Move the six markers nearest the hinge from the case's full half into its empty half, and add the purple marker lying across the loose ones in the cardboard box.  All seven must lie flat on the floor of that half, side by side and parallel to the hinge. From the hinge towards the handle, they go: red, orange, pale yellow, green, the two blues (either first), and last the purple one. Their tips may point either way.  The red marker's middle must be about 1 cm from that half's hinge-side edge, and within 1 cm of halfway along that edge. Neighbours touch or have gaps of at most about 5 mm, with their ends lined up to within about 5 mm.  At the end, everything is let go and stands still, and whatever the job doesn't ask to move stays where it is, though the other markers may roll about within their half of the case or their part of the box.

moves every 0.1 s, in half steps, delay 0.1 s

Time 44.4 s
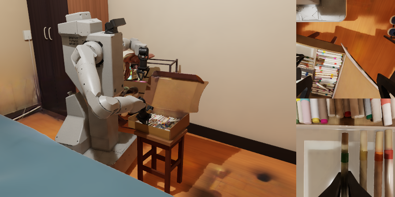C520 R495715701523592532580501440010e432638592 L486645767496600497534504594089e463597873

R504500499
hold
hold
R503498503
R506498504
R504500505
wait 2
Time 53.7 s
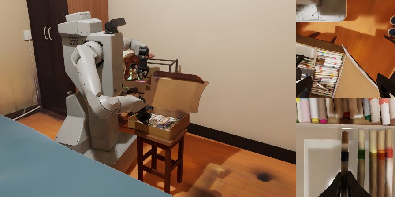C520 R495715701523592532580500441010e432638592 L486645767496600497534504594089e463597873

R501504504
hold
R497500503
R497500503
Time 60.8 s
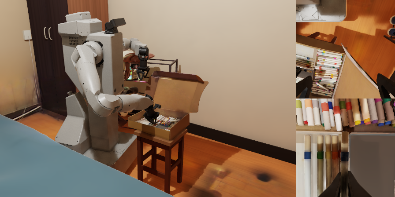C520 R507708693524592531580499440010e433635590 L486645767496600497534504594089e463597873

R442508540
R454508536
R457508535
R465506527
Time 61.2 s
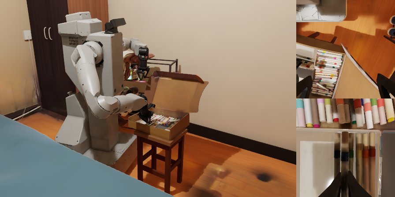C520 R497710700524592531580500440010e431638591 L486645767496600497534504594089e463597873

R472504523e508500504
R478504516e511494500
R491498512
R506498504
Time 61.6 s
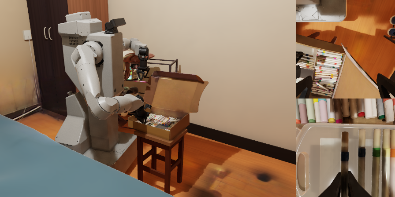C520 R491713704522592532580502441010e430640593 L486645767496600497534504594089e463597873

R505506502
R503510501
R503510501
R498510501
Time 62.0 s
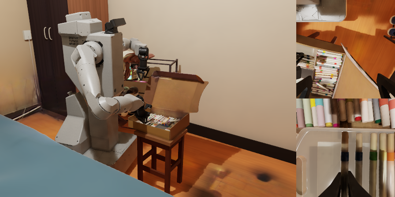C520 R492713704523592532580500440010e431640593 L486645767496600497534504594089e463597873

R499512503
R501508502
hold
hold
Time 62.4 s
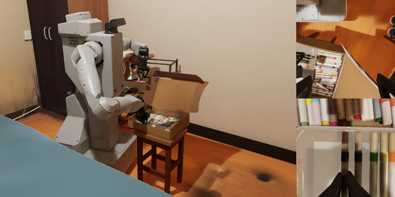C520 R493715704523592531580500440010e431640593 L486645767496600497534504594089e463597873

hold
R504496499500500500514
R507492495
R510494492
R511498490500500500493
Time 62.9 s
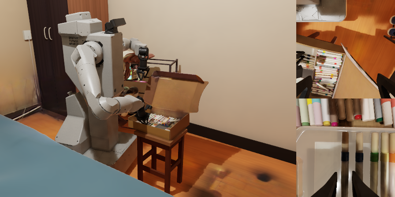C520 R493715704523592532580501440021e431640593 L486645767496600497534504594089e463597873

R511498490500500500491
R510498492499500498495
R505482496
R503466497
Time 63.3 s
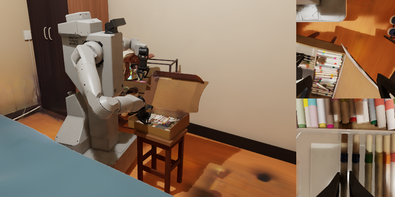C520 R494714703523592532581501441013e432639593 L486645767496600497534504594089e463597873

R527460499502508499500
R559458500503518497500
R561468499501518496500
R554476508501516497500e540488511
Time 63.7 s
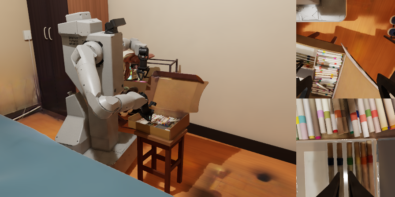C520 R503706702528591531576499435013e433639593 L486645767496600497534504594089e463597873

R551480511503516501500e549480512
R569468509503516497500
R566468500501510491500
R548482502501510497500e539478507
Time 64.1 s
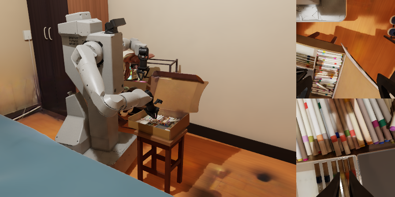C520 R513701703532590529568499427013e440638596 L486645767496600497534504594089e463597873

R551486505503514501500e547474513
R573478503501518497500
R563472505502512493500
R551484507501512496500
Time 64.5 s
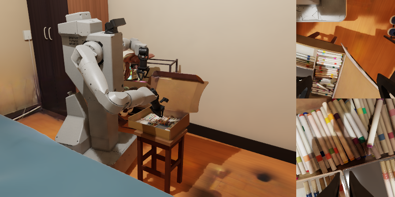C520 R524698704536589527561500420013e447635599 L486645767496600497534504594089e463597873

R550494508502514499500e540480517
R556496503502516499500e542476517
R548484502501510497500
R548480502502510493500
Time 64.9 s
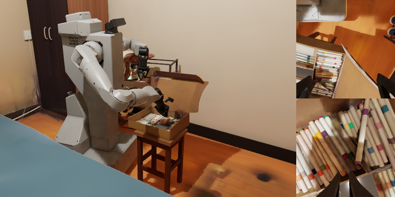C520 R532698705538589525553501415013e453633602 L486645767496600497534504594089e463597873

R532494501501508497500
R526502501500508500500e521488510
R520502503500508500500e520486508
R518496502
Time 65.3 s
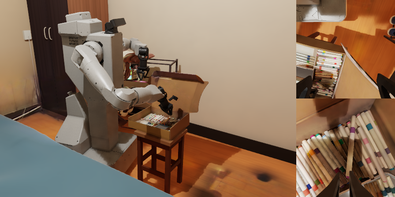C520 R539697705541588523548501412013e456632604 L486645767496600497534504594089e463597873

R522490501501506497500
R521494499502506499500
R517498500502506499500
R515498501
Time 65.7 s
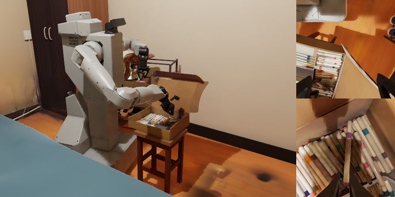C520 R542696705543588522545500411013e458631605 L486645767496600497534504594089e463597873

R509496501
R504496501
hold
hold
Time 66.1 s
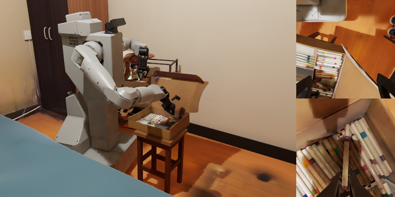C520 R544696705543588522544500410013e459631606 L486645767496600497534504594089e463597873

R515518507500502500512
R528536511500502500512
R531542514500502500507
R515530512
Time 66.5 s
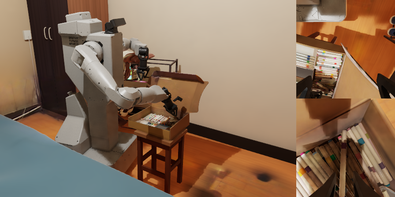C520 R548699706544587521543500410024e461632609 L486645767496600497534504594089e463597873

R510528509
R510524505
R509526501
R504522505
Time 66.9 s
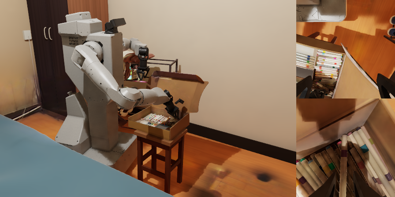C520 R551704708544587521542500409024e463634612 L486645767496600497534504594089e463597873

R502518506
R503510503
R500512500e494514506
R500516500e492518507
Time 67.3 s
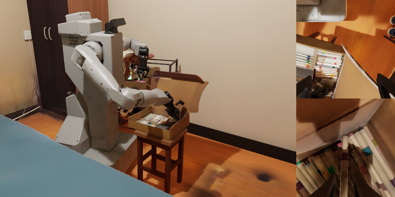C520 R552707708544587521543500410024e463635614 L486645767496600497534504594089e463597873

R496522501
R498516501
R500506500
hold
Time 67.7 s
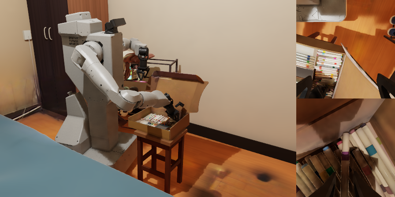C520 R551710709543588521542501409024e462638615 L486645767496600497534504594089e463597873

hold
hold
R500500500500500500476
R500500500500500500476
R500500500500500500490
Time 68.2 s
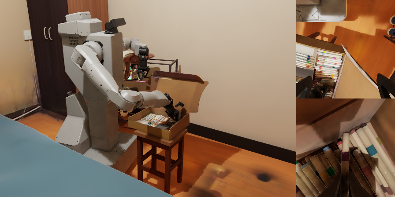C520 R551710709543588521543501410010e462638615 L486645767496600497534504594089e463597873

R500500500500500500491
R500500500500500500491
R500500500500500500491
R497482499
R496464495
R467464497500492500491
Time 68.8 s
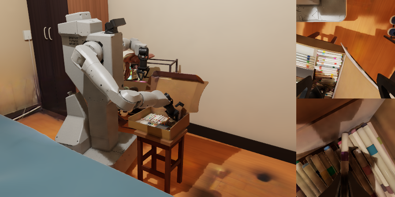C520 R551709709543588521543501410010e461637614 L486645767496600497534504594089e463597873

R445470495501486497492
R445484490501486497492
R439496490500488500492
R433496490500486500492
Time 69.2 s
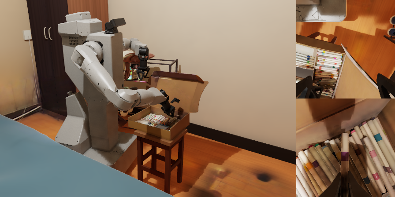C520 R542702709543587526550501414010e458635608 L486645767496600497534504594089e463597873

R427492497502484499492
R425498493500486500492e455506465
R427500492499488498492e450512469
R421504494502486499492
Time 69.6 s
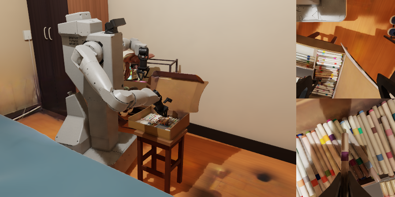C520 R529701708541586530559500419010e452634601 L486645767496600497534504594089e463597873

R442506498503490501492
R451506494500492500492
R445506495499490498492
R423508500502486499492e447516477
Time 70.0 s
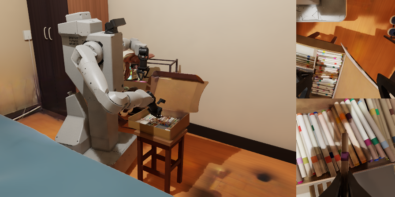C520 R517703708539586534565500424010e444635597 L486645767496600497534504594089e463597873

R446506498503490501492e452520485
R444520493501492502492
R434524494500488500492
R429516498502486499492
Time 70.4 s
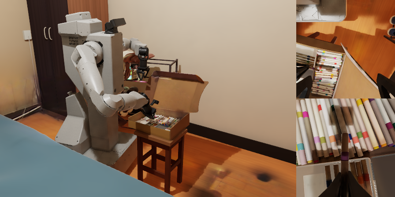C520 R505705708536585538572500430010e437637593 L486645767496600497534504594089e463597873

R456508497502492499492e456518490
R468510493500494500492e453524494
R458518496500492500492
R443524502501490504492
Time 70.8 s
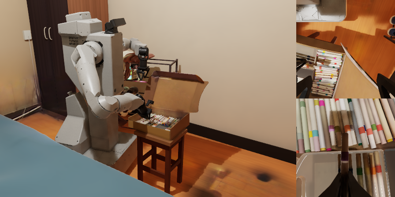C520 R497707708535584541577499436010e430638591 L486645767496600497534504594089e463597873

R460514500503492501492
R476508498502494499492e465516498
R486504497e465522502
R489512498
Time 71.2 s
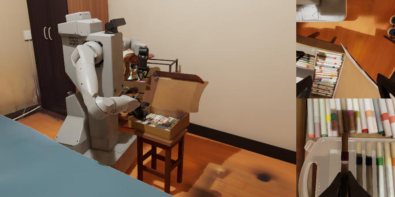C520 R491709708533584543580499441010e426639590 L486645767496600497534504594089e463597873

R483520500
R497516499
R503516497e484516508
R505512496e482518509
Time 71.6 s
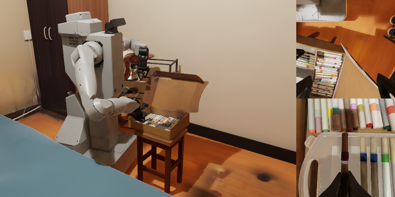C520 R489712707532584544581501441010e423641590 L486645767496600497534504594089e463597873

R497514497
R491514499
R499506498
hold
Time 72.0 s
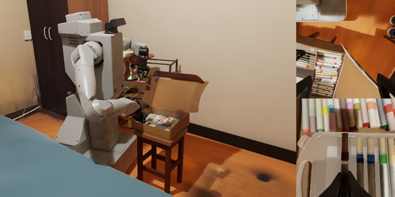C520 R490714707532584544580500440010e421643591 L486645767496600497534504594089e463597873

hold
hold
R497502497
R496504495
R495502498
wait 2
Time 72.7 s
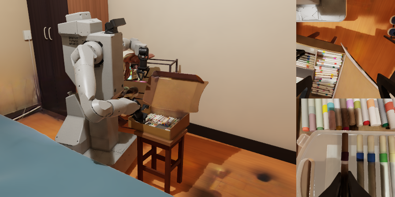C520 R490714706532584543580500441010e421643591 L486645767496600497534504594089e463597873

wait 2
R505498496500500500514
R510496492500500500505
R515496488
R521496486
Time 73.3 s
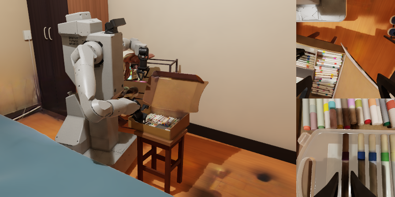C520 R489714706531584544581501441016e420643591 L486645767496600497534504594089e463597873

R517498488e494504500
R511498494e492506503
R505488496
R499482496
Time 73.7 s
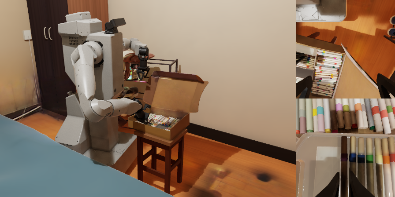C520 R493713704533584544580500441014e420642590 L486645767496600497534504594089e463597873

R501472497
R500468500
R484482514
R468498524
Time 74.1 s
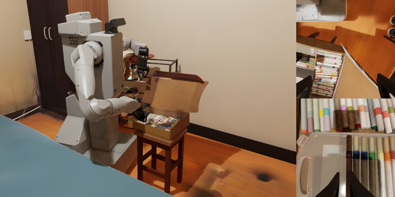C520 R492709704532584544581500441014e420642590 L486645767496600497534504594089e463597873

R465506526
R475518518
R493522509
R501522502
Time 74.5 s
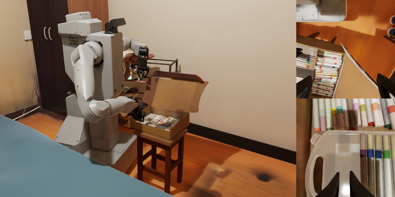C520 R487711707531584544580501441014e418644591 L486645767496600497534504594089e463597873

R506518498
R509510497
R511502496
R514500493
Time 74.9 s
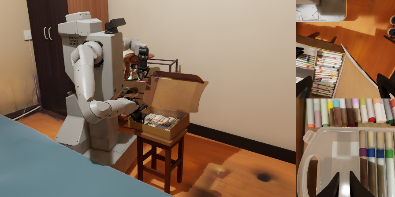C520 R487714707531585543580501440014e418644591 L486645767496600497534504594089e463597873

R512498493
R514498493
R512498493
R512498493
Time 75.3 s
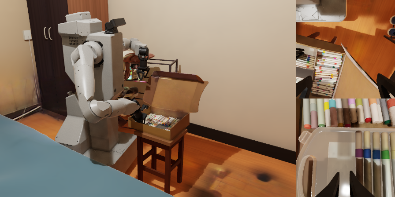C520 R489714706531584544580501441014e419644591 L486645767496600497534504594089e463597873

R509498497
R504498501
R504498501
R504498501
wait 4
R504500494
R510500492
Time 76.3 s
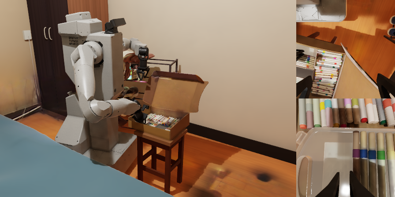C520 R490714705531584544580501441014e419643591 L486645767496600497534504594089e463597873

R510500492
R505500496
R497498503
R492494507
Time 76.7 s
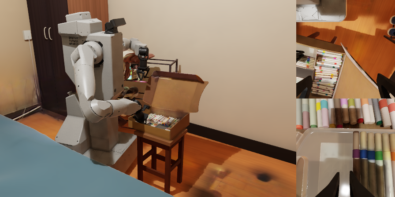C520 R491714705531584544580501441014e420643591 L486645767496600497534504594089e463597873

R491482505
R493468505
R515458488
R533458469
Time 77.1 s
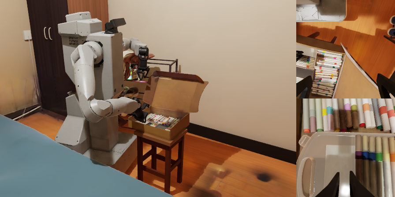C520 R490710706531584544581501441014e420642590 L486645767496600497534504594089e463597873

R532470471
R517488483
hold
R489506504
